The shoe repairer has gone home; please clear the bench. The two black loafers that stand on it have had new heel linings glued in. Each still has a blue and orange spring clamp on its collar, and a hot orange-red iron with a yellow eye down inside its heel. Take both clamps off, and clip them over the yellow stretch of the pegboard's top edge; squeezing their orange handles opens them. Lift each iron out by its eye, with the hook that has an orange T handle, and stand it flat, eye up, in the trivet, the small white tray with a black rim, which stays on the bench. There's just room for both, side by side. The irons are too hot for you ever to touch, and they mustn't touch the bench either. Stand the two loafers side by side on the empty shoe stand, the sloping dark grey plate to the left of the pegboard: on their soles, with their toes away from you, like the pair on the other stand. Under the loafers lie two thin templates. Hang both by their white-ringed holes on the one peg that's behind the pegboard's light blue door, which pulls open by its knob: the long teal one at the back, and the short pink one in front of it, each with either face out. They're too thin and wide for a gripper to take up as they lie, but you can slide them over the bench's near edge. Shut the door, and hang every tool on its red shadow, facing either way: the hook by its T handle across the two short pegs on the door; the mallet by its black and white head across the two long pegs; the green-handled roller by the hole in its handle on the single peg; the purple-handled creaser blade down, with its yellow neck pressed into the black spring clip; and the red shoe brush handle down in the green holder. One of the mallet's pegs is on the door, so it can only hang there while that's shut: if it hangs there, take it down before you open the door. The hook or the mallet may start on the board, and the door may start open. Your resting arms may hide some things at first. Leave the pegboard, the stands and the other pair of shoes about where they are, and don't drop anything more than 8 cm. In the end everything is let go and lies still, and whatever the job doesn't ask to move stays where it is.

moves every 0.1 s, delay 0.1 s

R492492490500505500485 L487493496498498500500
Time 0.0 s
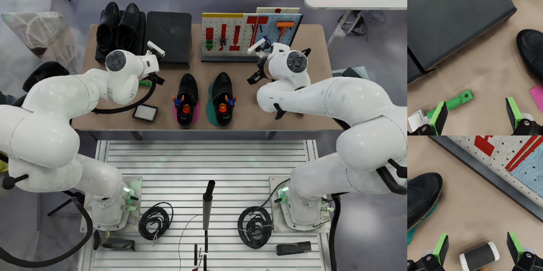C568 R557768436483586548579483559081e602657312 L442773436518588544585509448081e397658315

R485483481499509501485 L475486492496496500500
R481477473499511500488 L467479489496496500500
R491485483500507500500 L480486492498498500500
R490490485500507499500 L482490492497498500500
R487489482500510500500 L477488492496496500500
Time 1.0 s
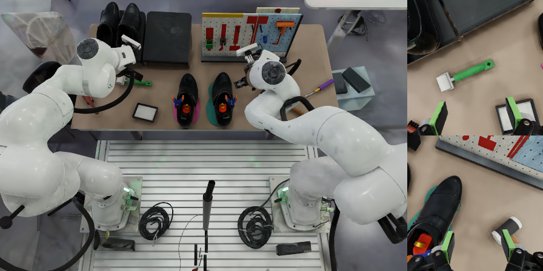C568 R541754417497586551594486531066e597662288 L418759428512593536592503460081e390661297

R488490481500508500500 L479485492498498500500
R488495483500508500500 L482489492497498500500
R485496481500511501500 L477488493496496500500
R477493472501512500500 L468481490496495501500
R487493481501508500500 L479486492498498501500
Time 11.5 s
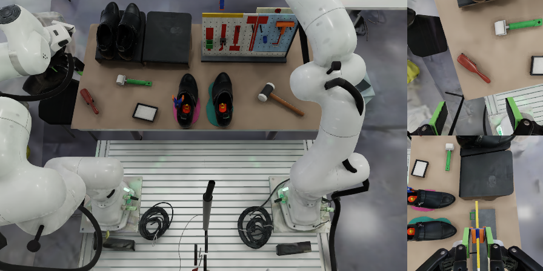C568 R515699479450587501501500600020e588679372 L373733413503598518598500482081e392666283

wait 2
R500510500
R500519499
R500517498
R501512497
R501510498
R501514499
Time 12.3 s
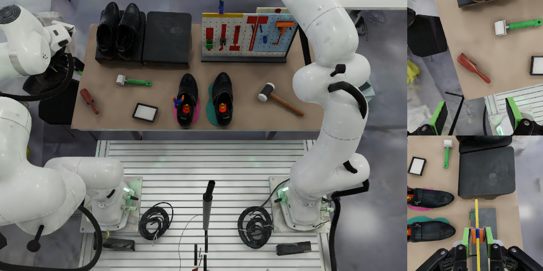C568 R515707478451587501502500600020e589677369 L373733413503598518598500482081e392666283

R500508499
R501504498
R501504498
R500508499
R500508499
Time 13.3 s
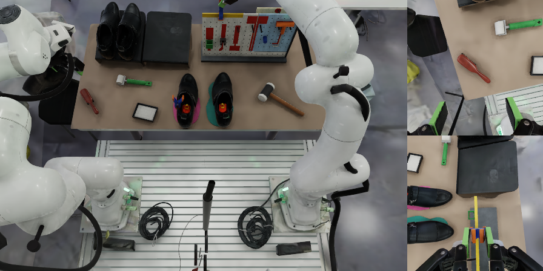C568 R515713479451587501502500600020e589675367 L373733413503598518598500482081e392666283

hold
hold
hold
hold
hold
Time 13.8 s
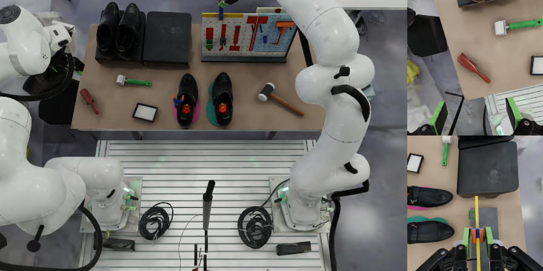C568 R515713478450587501501500600020e590675367 L373733413503598518598500482081e392666283

hold
R500500500501500501540
R500500500501500501540
R501500499500500500540
R500500500500500500533
R500500501500500500525
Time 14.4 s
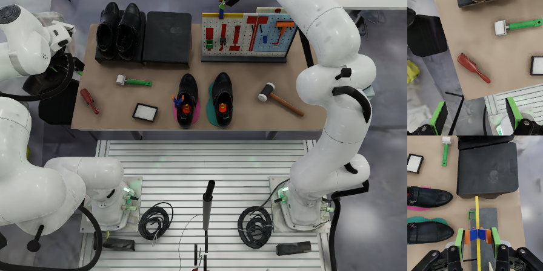C568 R515713478450587501501500600045e590674366 L373733413503598518598500482081e392666283

R500501501500500500517
R508486500500500500510
R516472500
R511470488500493499500
R498481478501487498500
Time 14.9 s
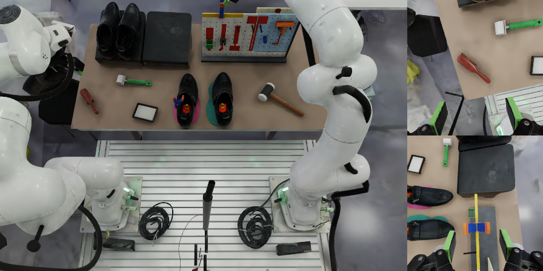C568 R520704477450587500498499600062e590674367 L373733413503598518598500482081e392666283

R483495474502483497500
R482499474502482497500
R482501472502482497500
R482500473502482497500
R481501471502482497500
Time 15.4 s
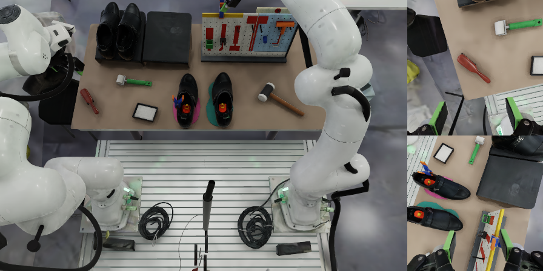C568 R510703462456589488465496594062e587675366 L373733413503598518598500482081e392666283

R482501471502482497500
R482505473502481498500
R482506472502481498500
R481510473501482499500
R482512473501483499500
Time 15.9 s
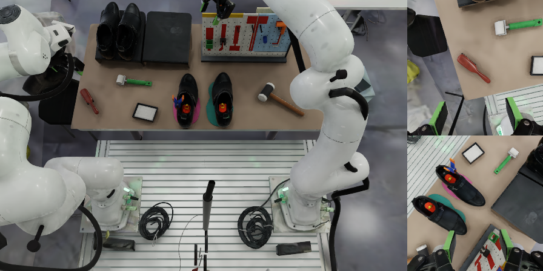C568 R500705447465591477435495576062e583675365 L373733413503598518598500482081e392666283

R490509484500489499500
R491511485500490499500
R488514480500486500500
R487515481500489500500
R487517484500490501500
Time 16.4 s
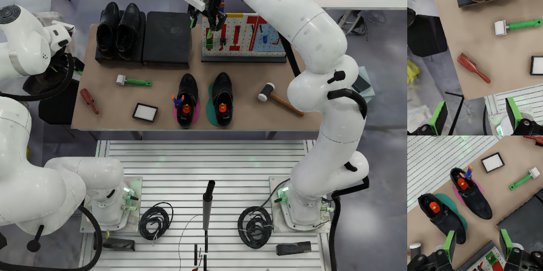C568 R493712436472591470420495559062e581675364 L373733413503598518598500482081e392666283

R490519482500487502500
R488521480499488501500
R487522482500489501500
R489523482499488501500
R488527482499488501500
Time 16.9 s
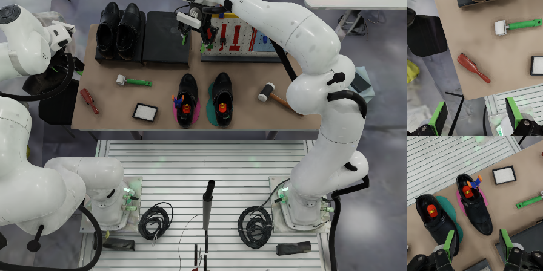C568 R487722427478590462408494540062e579675363 L373733413503598518598500482081e392666283

R487527482499488502500
R487526481499488502500
R488525481499488502500
R487526482499488502500
R488526483499488501500
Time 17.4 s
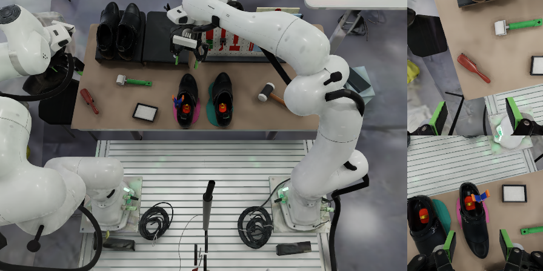C568 R481736417484588456402491518062e576676363 L373733413503598518598500482081e392666283

R488524484499489501500
R492515490500493501500
R495511492500495501500
R496511492500494501500
R494513490499494500500
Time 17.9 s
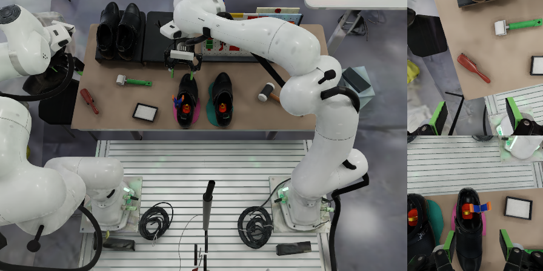C568 R477744410489587452401490504062e574678364 L373733413503598518598500482081e392666283

R494511494500496500500
R497507496500497501500
R498505496500497501500
R498507495500497500500
R497507496500497500500
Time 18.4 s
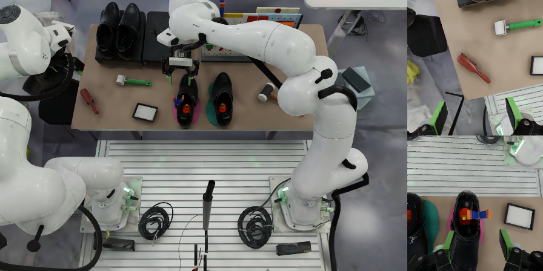C568 R475748407491587451401489498062e572679365 L373733413503598518598500482081e392666283

R497507496500497500500
R497505497
R498503499
hold
hold
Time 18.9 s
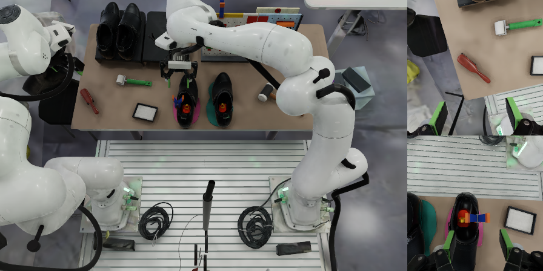C568 R474750406493587451401489495062e571680365 L373733413503598518598500482081e392666283

hold
R499508494
R499516489
R499513491
R500509492499501500500
R500507493
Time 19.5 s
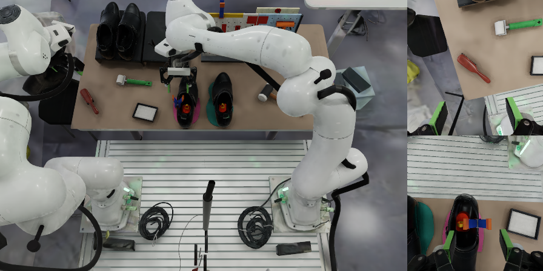C568 R473755403493587451401489496062e572679364 L373733413503598518598500482081e392666283

R500512491
R499507495
R500504495500501500500
R501504495
R501507494
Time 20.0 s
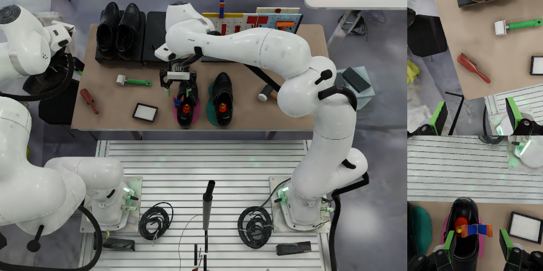C568 R473759400493586450401490497062e572679364 L373733413503598518598500482081e392666283

R500506495
R500504495
R500505495500501500500
R501503496
R501501498
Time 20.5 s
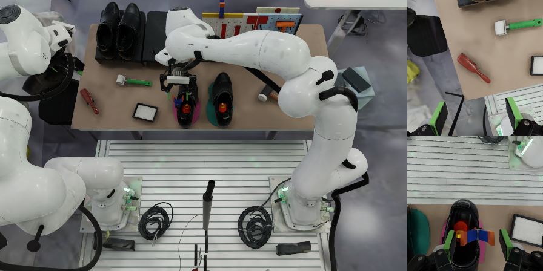C568 R472762398493586450401490497062e572678363 L373733413503598518598500482081e392666283

hold
hold
hold
R501499499500500500460
R501499500500500500460
R500500500500500500460
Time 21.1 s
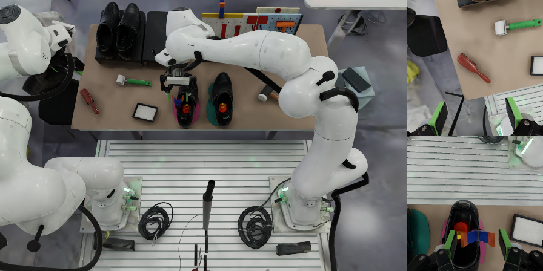C568 R473762398493587450401490498051e572678363 L373733413503598518598500482081e392666283

R500500500500500500460
R500500500500500500460
R499500500500500500466
R500500500500500500474
R500500500500500500480
